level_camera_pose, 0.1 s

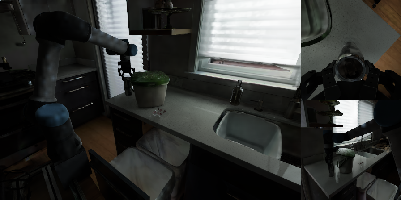R -199 377 1156, 0 100 -1, -100 0 1, 55. Camera 543, -1 44 90, 100 2 0
R450594539500600499400500501055

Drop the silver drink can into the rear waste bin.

R442590528500600500400500502055
